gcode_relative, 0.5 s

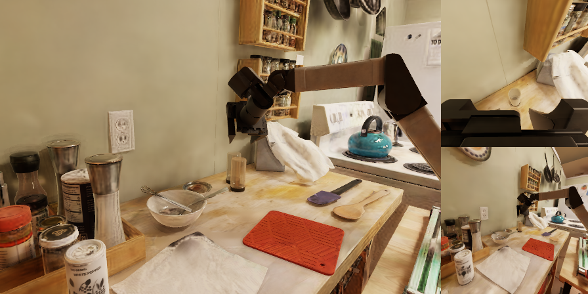R 560 122 163, 72 -46 -52, -56 -83 -4, 67. Camera 59 759 336, 66 -71 -23, -73 -68 3

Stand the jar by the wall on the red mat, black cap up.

G91 G1 X-0.6 Y0.2 Z-1.1 A0.1 B-0.1 C-0.1 S66.6
